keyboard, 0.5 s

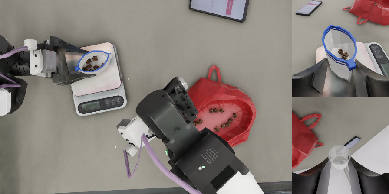R 119 572 32, -4 88 47, -55 -41 73, 34. L -85 649 96, 100 3 4, 4 0 -100, 49. Camera 706, 9 100 2, 100 -9 0

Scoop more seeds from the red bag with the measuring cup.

R> d64 f11 s27 k12 e5 j2 x10 L> x5
